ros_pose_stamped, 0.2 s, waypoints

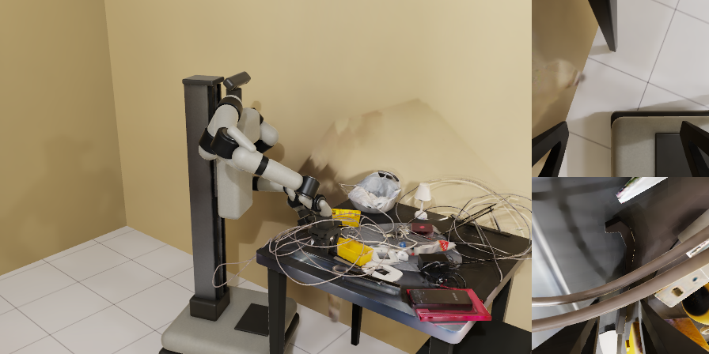R 476 -274 16, 16 6 -99, 46 88 13, 31. L 311 201 -184, 43 0 -90, 0 -100 0, 89. Base. Camera 809 -1817 844, -32 88 -34, 94 34 0
right_pose: {position: {x: 0.4756, y: -0.2743, z: 0.0159}, orientation: {x: 0.240, y: 0.967, z: 0.049, w: 0.069}}
right_gripper: {position: 0.0312}
left_pose: {position: {x: 0.3110, y: 0.2007, z: -0.1844}, orientation: {x: -0.975, y: 0.002, z: -0.223, w: 0.000}}
left_gripper: {position: 0.0891}
base: {forward: 0.0000, left: 0.0000, turn_left: 0.000}

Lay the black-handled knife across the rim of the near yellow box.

right_pose: {position: {x: 0.4766, y: -0.2736, z: 0.0151}, orientation: {x: 0.240, y: 0.967, z: 0.049, w: 0.068}}
right_gripper: {position: 0.0317}
left_pose: {position: {x: 0.3109, y: 0.2008, z: -0.1844}, orientation: {x: -0.975, y: 0.002, z: -0.223, w: 0.000}}
left_gripper: {position: 0.0890}
base: {forward: -0.0001, left: -0.0002, turn_left: 0.000}
